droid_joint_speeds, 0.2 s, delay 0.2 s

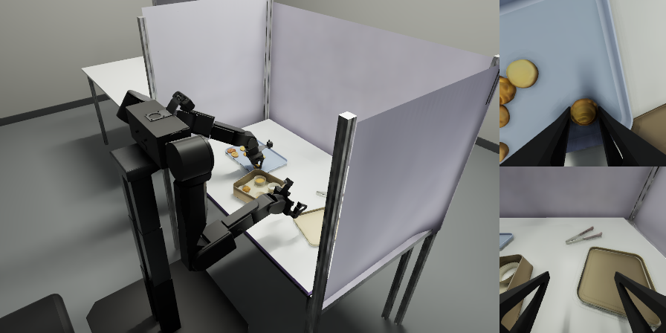R joints 4 5 -1 -105 -5 -1 31, 446 -225 106, 94 0 -35, 0 -100 0, 99. L joints 54 -26 -78 66 71 25 -56, 548 171 21, 26 -7 -96, -25 -97 1, 40. Camera -396 -1059 1075, 49 67 -56, 81 -59 0

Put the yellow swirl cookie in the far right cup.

[0.00, 0.00, 0.00, 0.00, 0.00, 0.00, 0.00, 0.01, 0.07, 0.11, -0.04, 0.32, -0.04, 0.40, -0.14, 0.62]
